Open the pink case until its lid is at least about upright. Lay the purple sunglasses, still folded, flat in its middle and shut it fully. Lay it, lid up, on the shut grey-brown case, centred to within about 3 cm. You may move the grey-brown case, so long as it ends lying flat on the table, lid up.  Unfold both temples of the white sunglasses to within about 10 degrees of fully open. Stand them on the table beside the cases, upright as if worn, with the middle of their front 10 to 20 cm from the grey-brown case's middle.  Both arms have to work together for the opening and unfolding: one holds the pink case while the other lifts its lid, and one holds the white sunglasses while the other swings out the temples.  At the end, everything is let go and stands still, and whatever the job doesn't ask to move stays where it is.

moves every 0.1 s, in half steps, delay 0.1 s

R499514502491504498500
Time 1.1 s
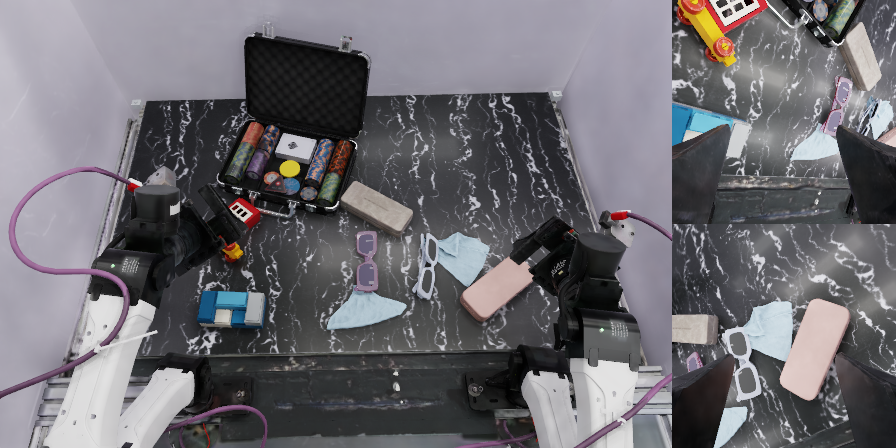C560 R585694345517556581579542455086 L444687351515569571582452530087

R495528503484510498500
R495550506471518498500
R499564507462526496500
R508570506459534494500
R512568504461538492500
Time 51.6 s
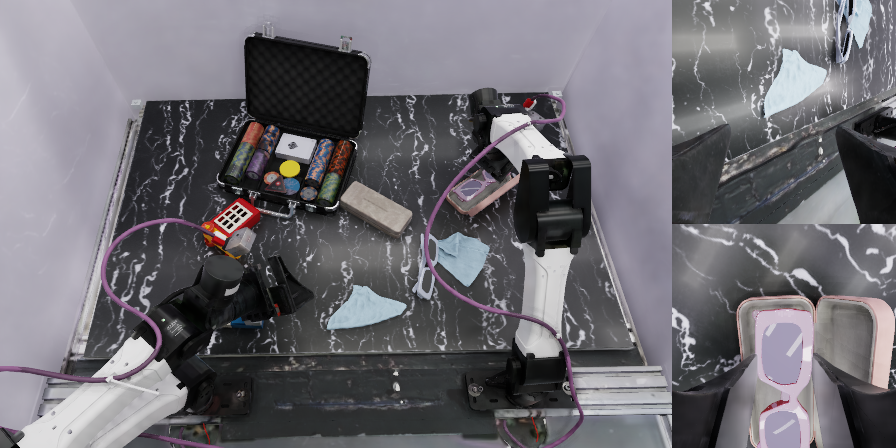C560 R588732417548583529559494419045 L474711332557558559576435490086

R499528504
R499532502
R499530502
R499526502
R498522503
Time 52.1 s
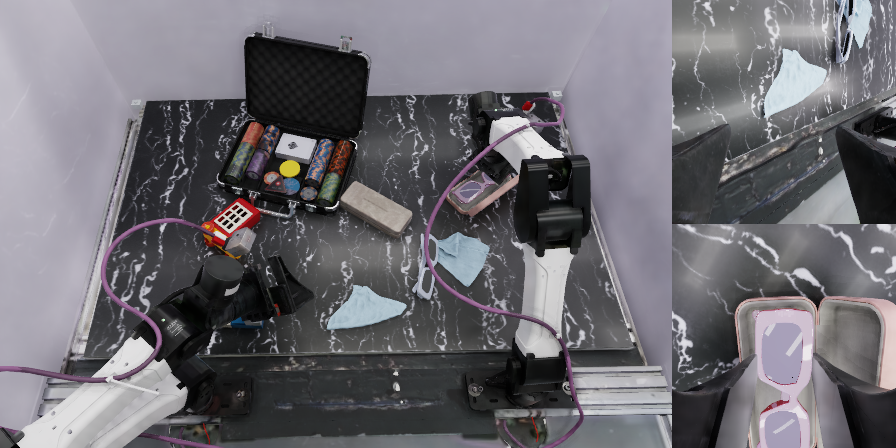C560 R588734418548583530559495419045 L474711332557558559576435490086

R499522502
R500524500
R500522500
R498522499
R498520499
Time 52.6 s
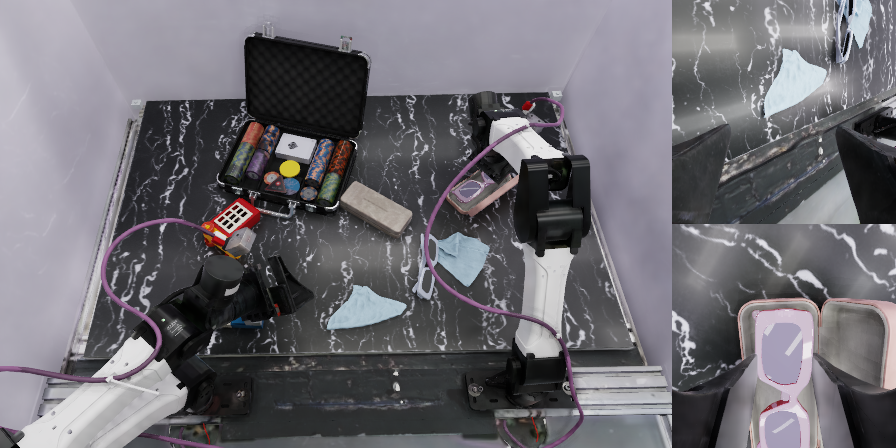C560 R587734418548582531559496419045 L474711332557558559576435490086

R500520497
R500518497
R498518496
R500512497
R498504499
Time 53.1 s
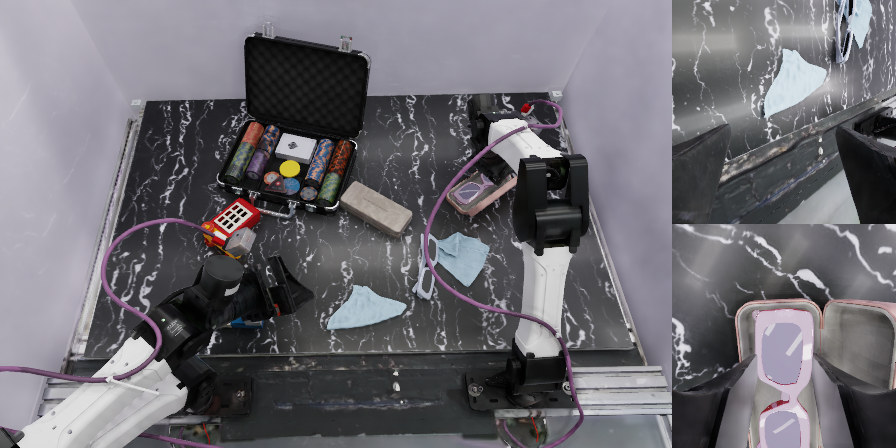C560 R588736418548583530558495419045 L474711332557558559576435490086

hold
hold
R498500499500500500514
R498500499500500500507
R498500499500500500506
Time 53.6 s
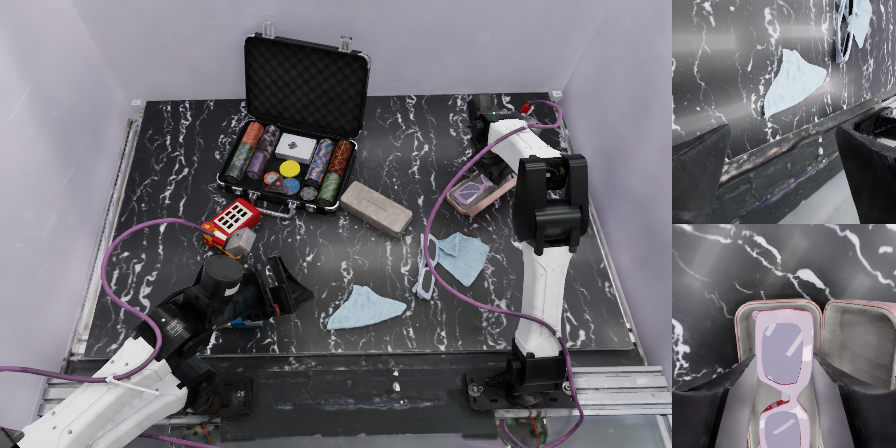C560 R588736418548583530559495419050 L474711332557558559576435490086

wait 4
R500486497
R501468498
R494426501503498502500
R490384503506494505500
R489346507508494506500
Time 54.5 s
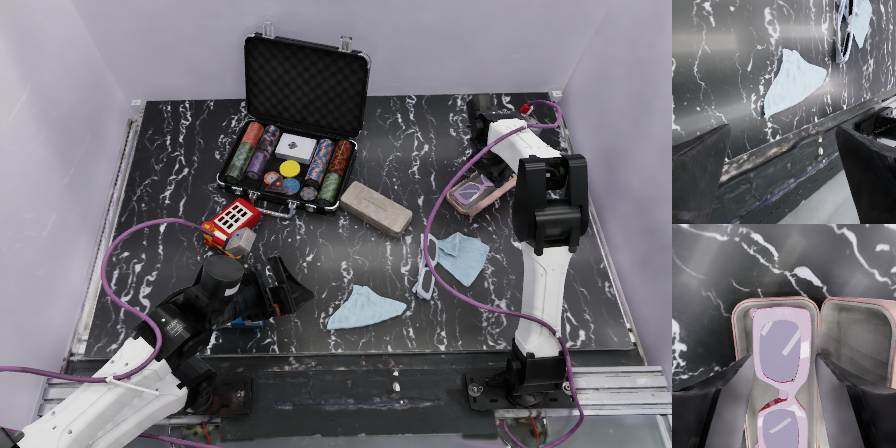C560 R588736417548583528559493419053 L474711332557558559576435490086

R490358510511494506500
R489344507511494506500
R500364477506496505500
R509372456503494505500
R524400430503494505476
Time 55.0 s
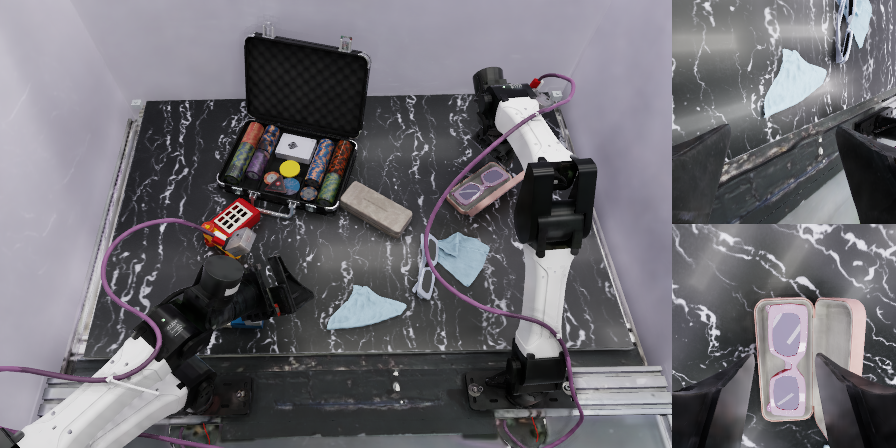C560 R587718419548582530559496419053 L474711332557558559576435490086

R535418416503494505476
R543444412503496505482
R549462424506498505478
R546478432511496506479
R537482443512496504485
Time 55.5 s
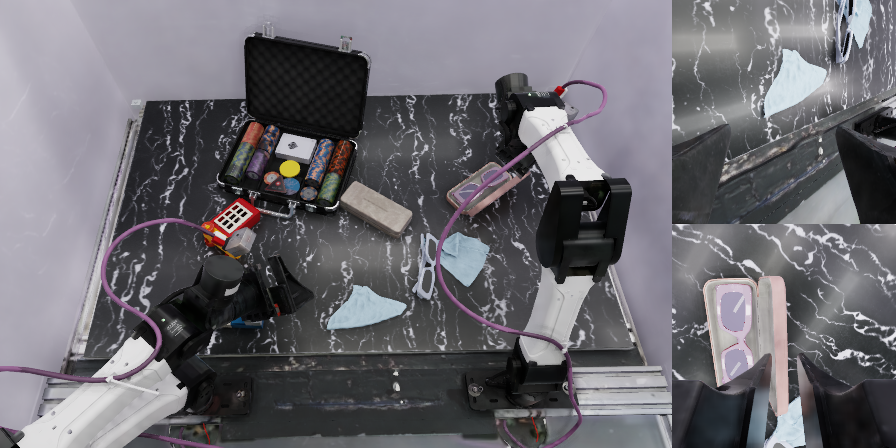C560 R594711400548584527559492420007 L474711332557558559576435490086

R528496458513494505500
R517508478516494505500
R509506495516494505500
R501516511515496504500
R499510527516496505500
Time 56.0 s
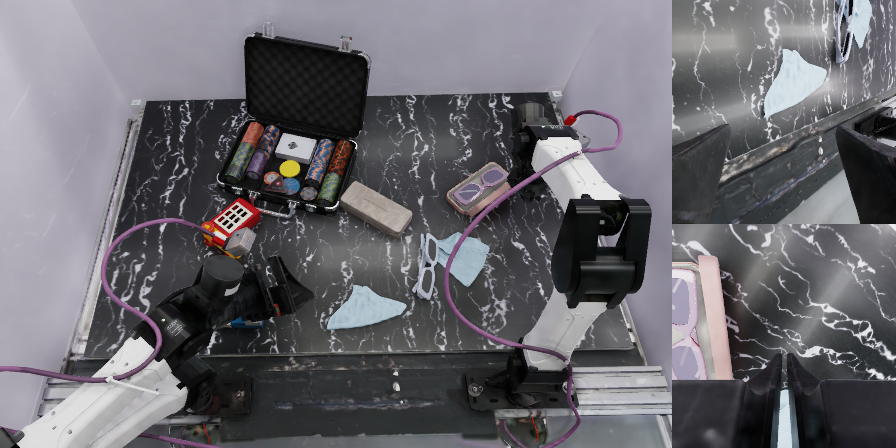C560 R598717390547584527560492420006 L474711332557558559576435490086

R497514530516496505500
R496514525512496504500
R493514525510496503500
R492512527509496505500
R492514524506498505500
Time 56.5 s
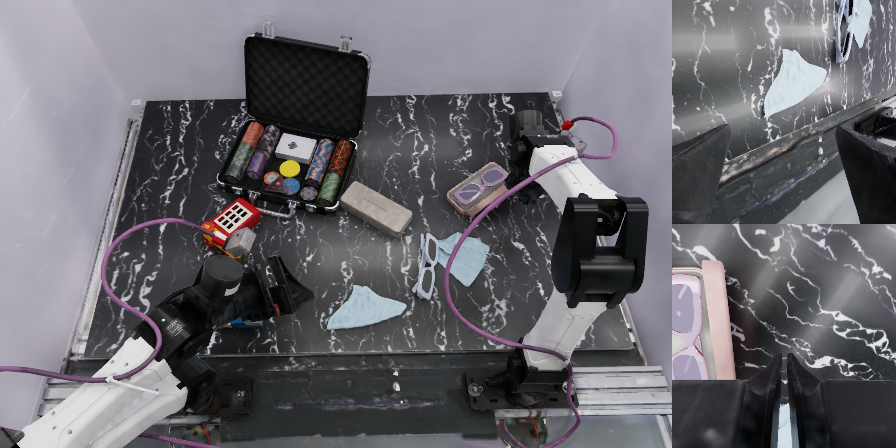C560 R598721392547583531560496420006 L474711332557558559576435490086

R491516521505498504500
R490514520505498504500
R490514520505498504500
R488512519506498505500
R490506515506498505500
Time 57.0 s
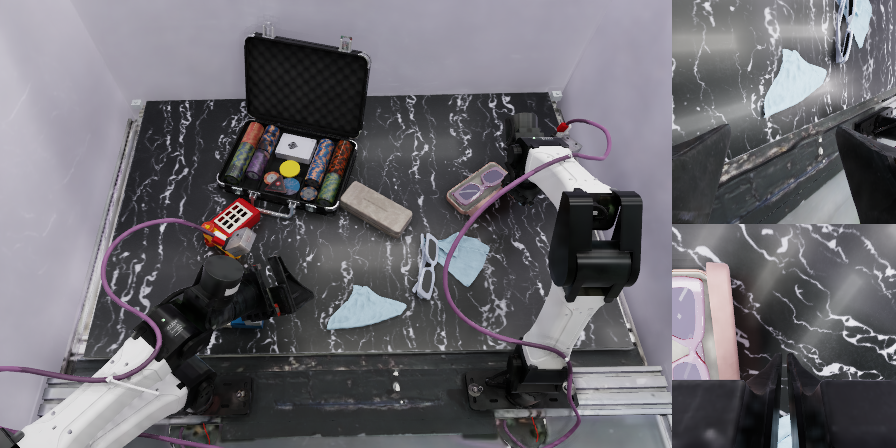C560 R597725394547583531560496420006 L474711332557558559576435490086

R492502514506500505500
R493496512506500505500
R493496512505500504500
R493496512505500504500
R493496512505500504500
R493496512505500504500
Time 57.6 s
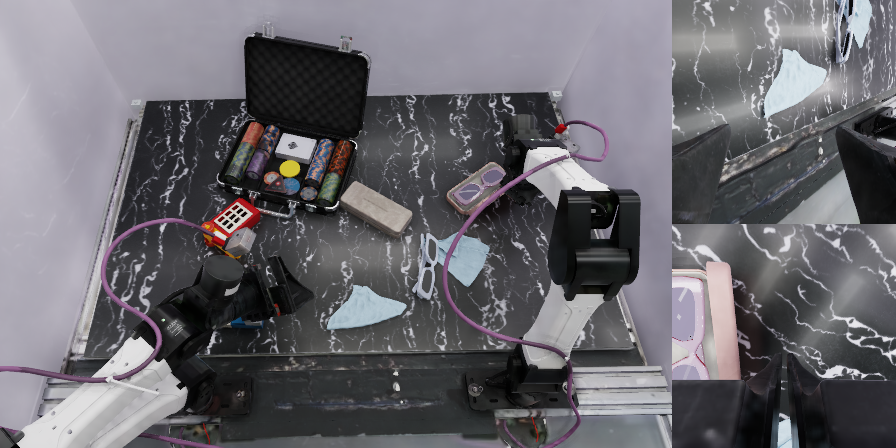C560 R597726395547583531560496420006 L474711332557558559576435490086

R494494511505498504500
R495494509
R497494508
R498494506
R499494504
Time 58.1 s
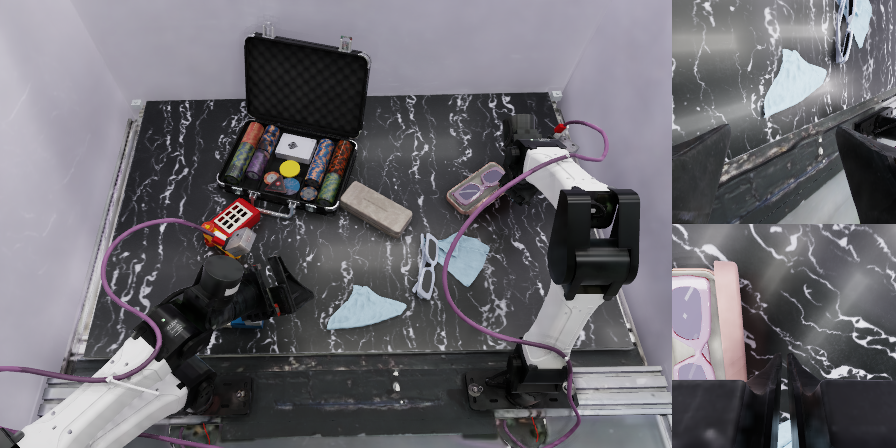C560 R596726396545583532561498420006 L474711332557558559576435490086

R500494503
R502494504
R502494504
R502494504
R502494504
R502494504
R502496501
hold
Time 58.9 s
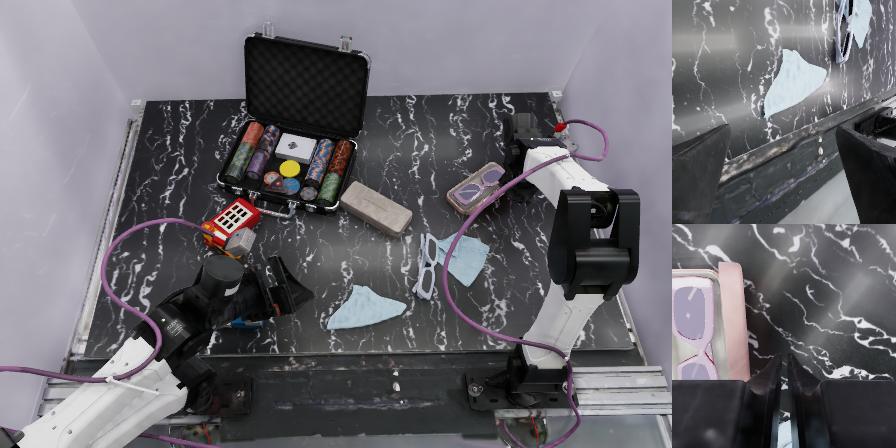C560 R596726396545583533561499420006 L474711332557558559576435490086

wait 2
R489498514
R478498528
R465498544
R458508544
R458514538493504499500
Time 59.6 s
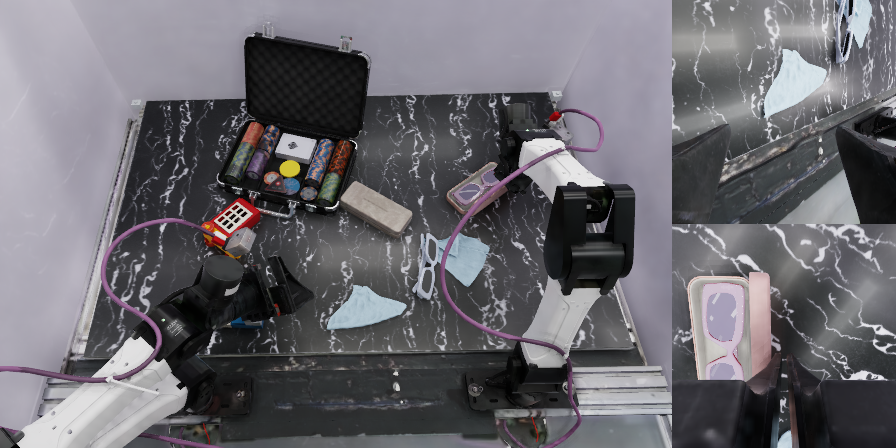C560 R593723403544582537563502422006 L474711332557558559576435490086

R461514533491508498500
R464514530491508498500
R467516530492508497500
R472526523492508497500
R476532517491508495500
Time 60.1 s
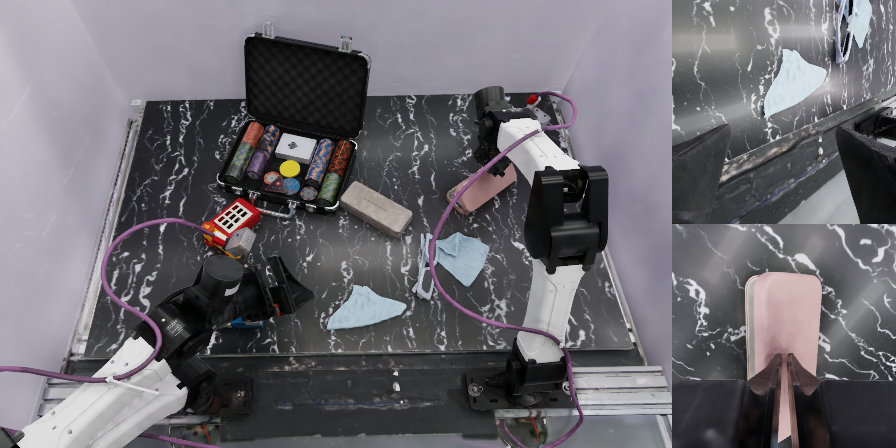C560 R583724415542582538563503423006 L474711332557558559576435490086

R488530503491508495500
R494532498491508495500
R497530495494508495500
R499526494494508495500
R499530494494506495500
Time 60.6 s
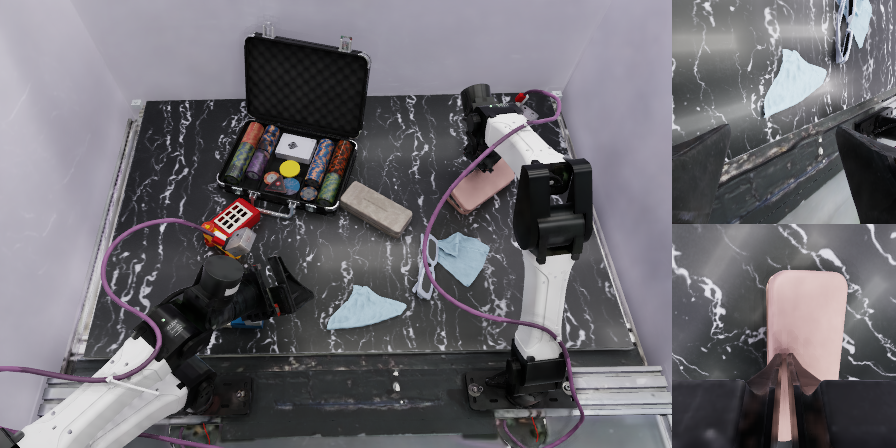C560 R580728418543583536563502422006 L474711332557558559576435490086

R499530494494506495500
R501526493494506495500
R503526492497506495500
R505528491497506495500
R505524491497506495500
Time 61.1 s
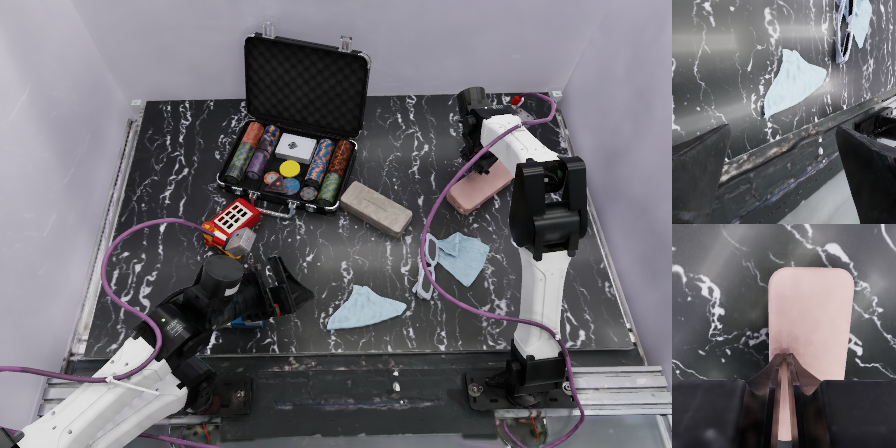C560 R579730419543583535562501422006 L474711332557558559576435490086

R506528489497506495500
R507534488495506496500
R505532487495504496500
R505532487494504495500
R506532482494506495500
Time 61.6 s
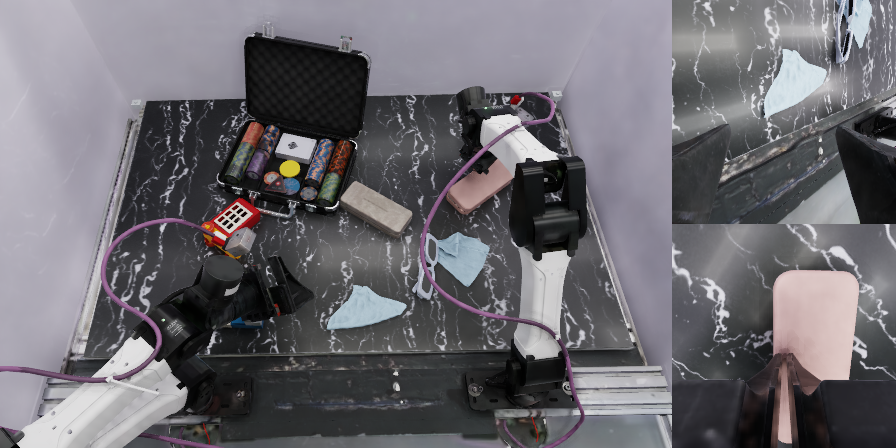C560 R579730420543583537562503422006 L474711332557558559576435490086

R508534481492506494500
R508532481492504494500
R506532479492504494500
R506530479491504495500
R505522484492504497500
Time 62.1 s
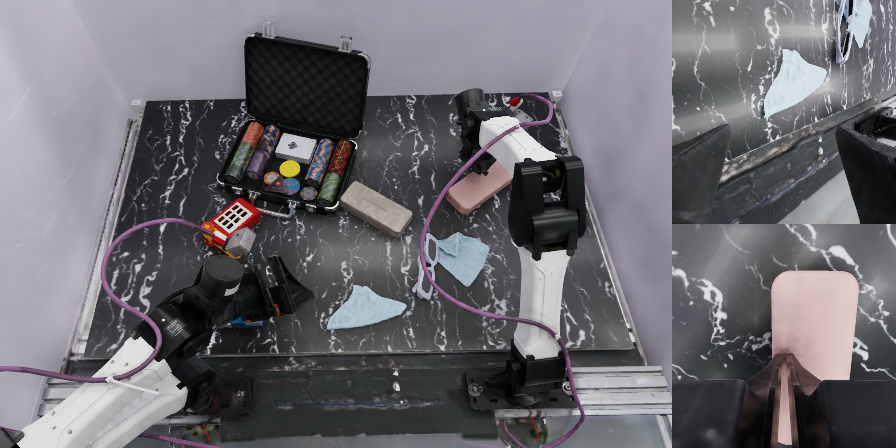C560 R579732419544582536562501421006 L474711332557558559576435490086

R504516488496502499500
R504516488494502501500
R504516488494502501500
R504490488494502501500
R501468488494500501500
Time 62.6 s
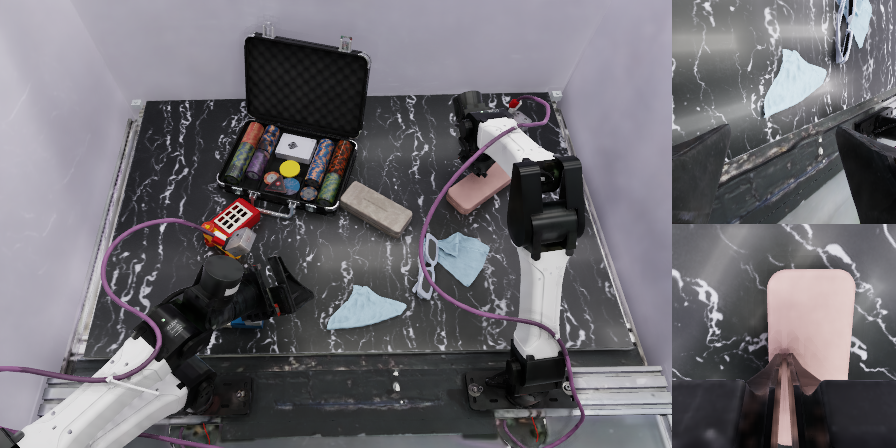C560 R579732419546582536561500421006 L474711332557558559576435490086

R501444488494500501500
R503420490
R502424497
R501436498
R502454491503500502540
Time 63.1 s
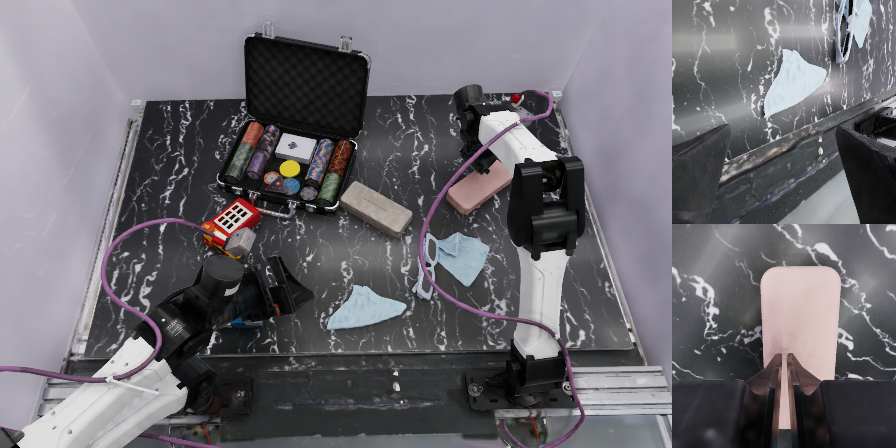C560 R580728417546583531561496421006 L474711332557558559576435490086

R502456491503500502540
R502456494506500502540
R502456491506500502540
R502456491508500503539
R501454488508500503525
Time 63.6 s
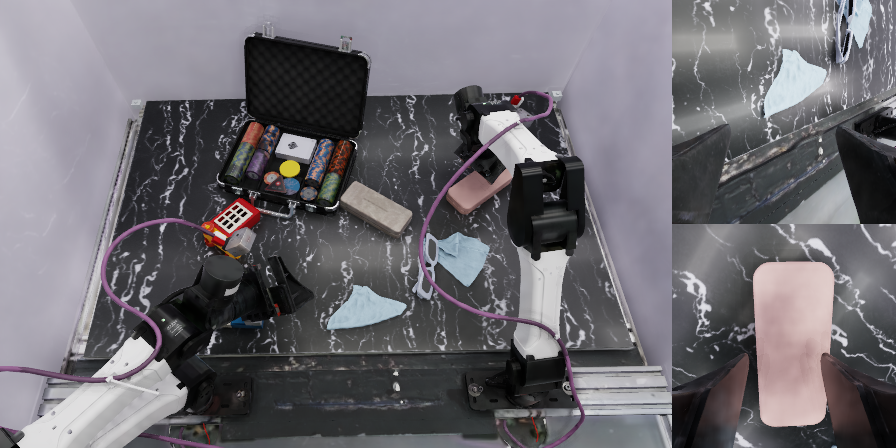C560 R580729416546583530561494421073 L474711332557558559576435490086

R502450491510500503500
R501444496513500503500
R500442497515500504500
R499444502515500504500
R499444507515500504500
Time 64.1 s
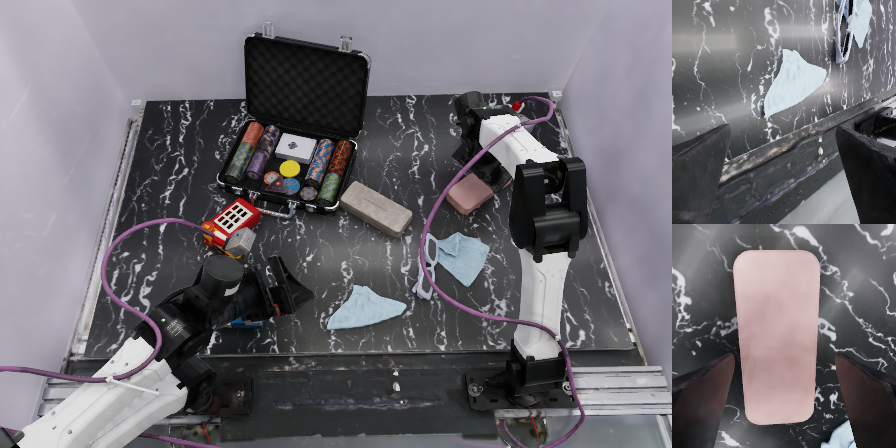C560 R580730412547584527561492421086 L474711332557558559576435490086

R499446512515500504500
R499446512515500504500
R497446513515500504500
R497446513515500504500
R499450512515500504500
R497462510512500504500
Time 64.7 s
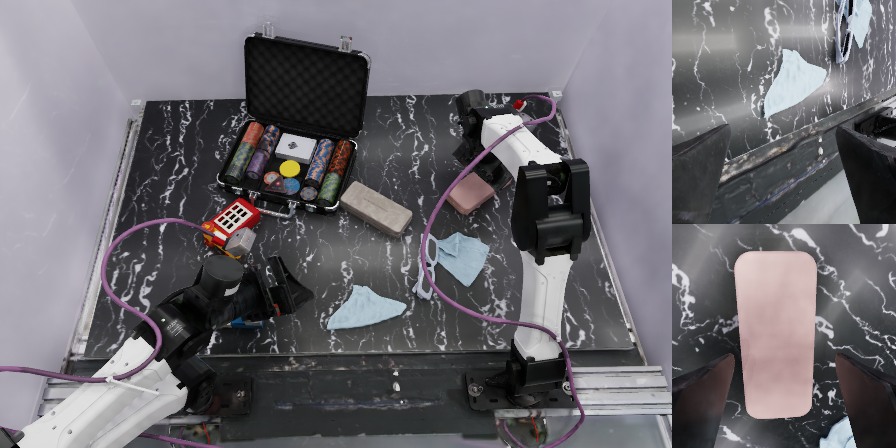C560 R580727412547583529560494421086 L474711332557558559576435490086

R497480508506500502500
R498500503
R497512500
R499512502
R499512502
R499510502
R499510502
R499510502
R499510502
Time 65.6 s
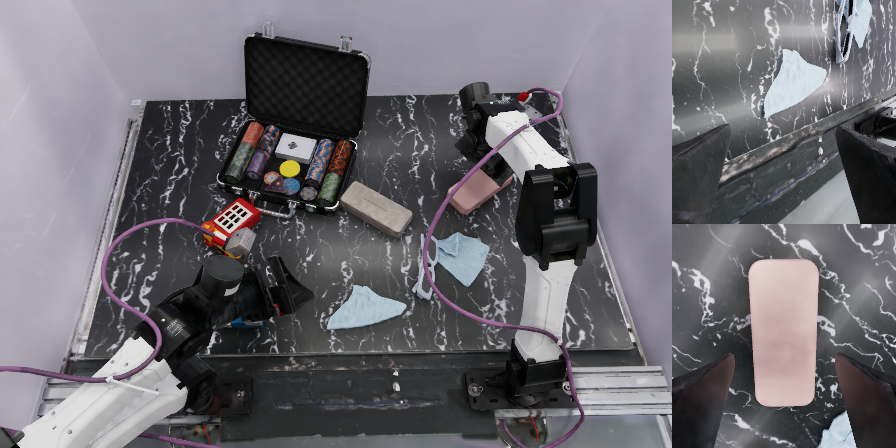C560 R580722413546582534561499420086 L474711332557558559576435490086

R500508500
hold
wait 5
R501522498
R501542498
R501550498
